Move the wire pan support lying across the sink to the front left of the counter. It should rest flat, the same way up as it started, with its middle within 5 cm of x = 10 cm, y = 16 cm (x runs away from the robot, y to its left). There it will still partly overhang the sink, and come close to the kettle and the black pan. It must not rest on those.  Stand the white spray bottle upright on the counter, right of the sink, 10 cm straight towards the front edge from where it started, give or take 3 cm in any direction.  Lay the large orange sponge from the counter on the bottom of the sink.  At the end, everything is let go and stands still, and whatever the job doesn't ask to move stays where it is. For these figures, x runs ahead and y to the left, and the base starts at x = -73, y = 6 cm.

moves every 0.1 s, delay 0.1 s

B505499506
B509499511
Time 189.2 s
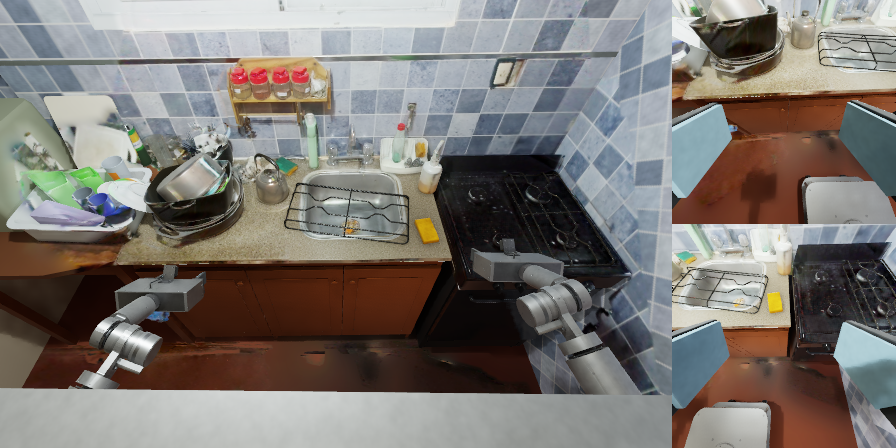C550 R598672365498567574600502500082e604634250 L403682354501566575600500498082e397636236 E500550

L498500500 B513498517
B516497519
B517497520
B517497521
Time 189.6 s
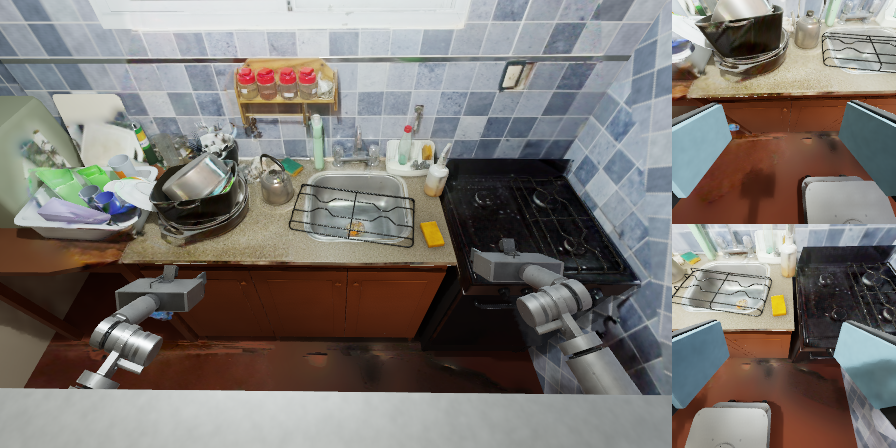C551 R595674367499567574600502500082e601636250 L400684356501566575600500498082e393638238 E500550

B517497521
B517497521
B517496521
B517496521
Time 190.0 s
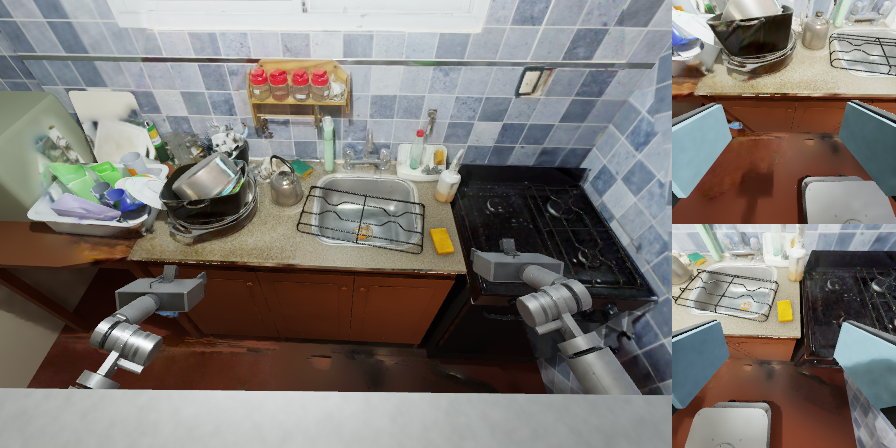C551 R598670366499567574600502499082e603631250 L403680357502566575600500497082e396634239 E500550

B517496521
B517496521
B517497521
B517497521
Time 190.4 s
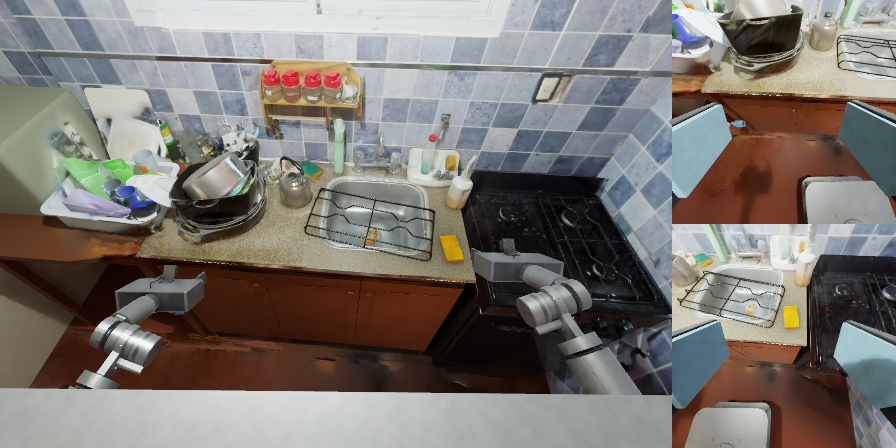C550 R599668369498567574600502501082e606630253 L404678357501566575600500499082e399633239 E500550

B517497521
B517497521
B517496521
B517496521
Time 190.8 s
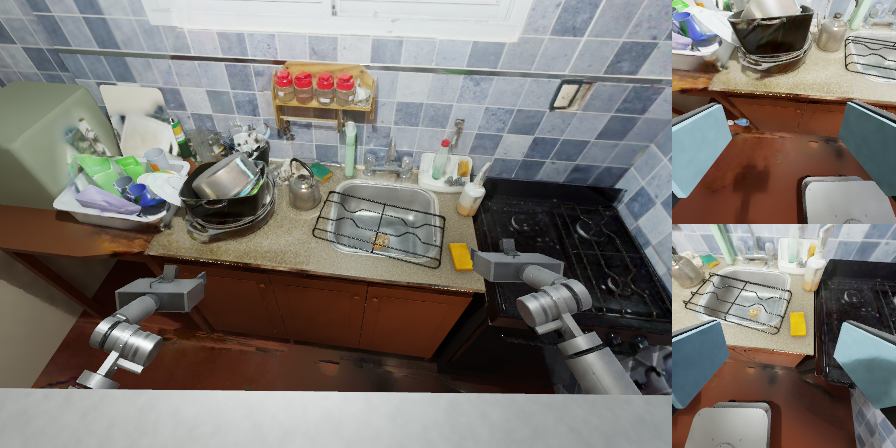C551 R597673367498567574600502501082e604635250 L402683353500566575600500499082e397637235 E500550

B517496521
B517497521
B517497521
B517497521
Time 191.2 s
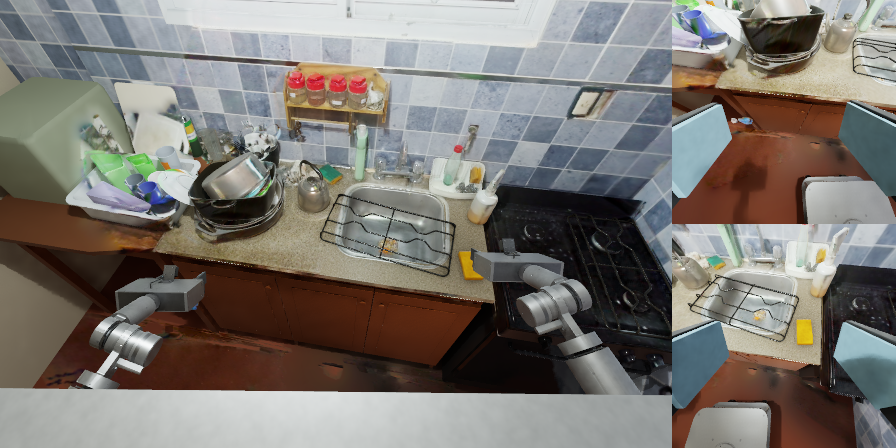C551 R599669364499567574600502500082e604630248 L403679354501566575600500498082e397633236 E500550

B517497521
B517497521
B516497521
B516497521
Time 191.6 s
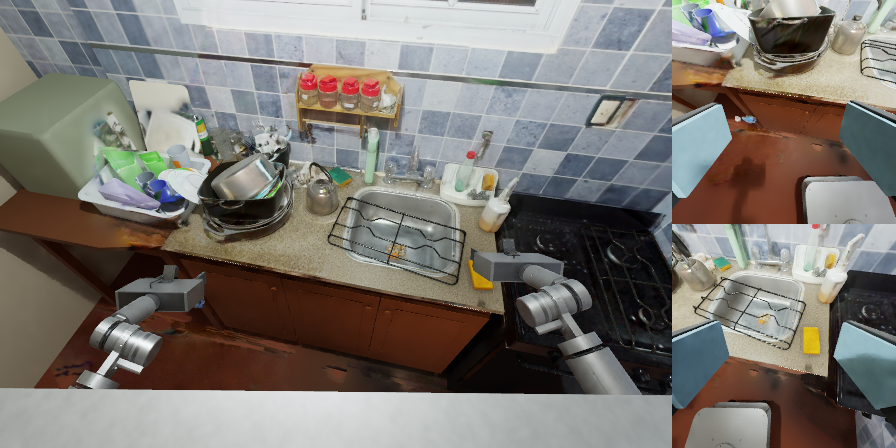C551 R598672366498567574600502500082e604633249 L402682355501566575600500498082e396636237 E500550

B517498521
B517498521
B517498521
B517498521
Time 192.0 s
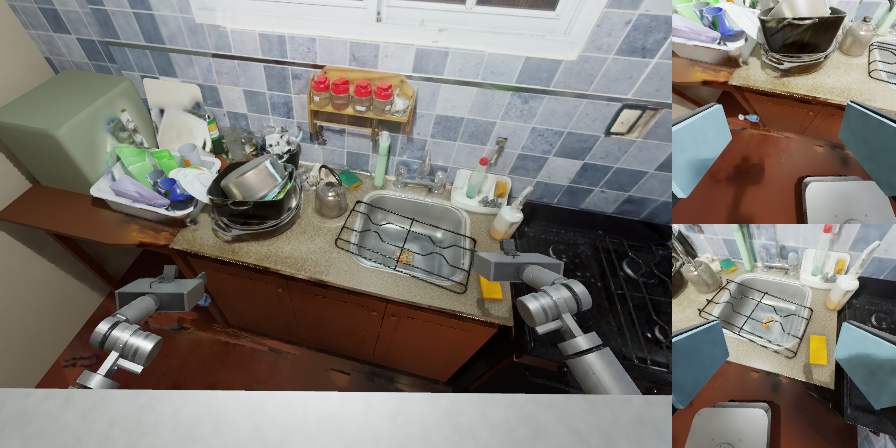C550 R599673363498567574600502500082e606635247 L404683352501566575600500498082e399637234 E500550

B517498520
B517498520
B517498521
B517498521
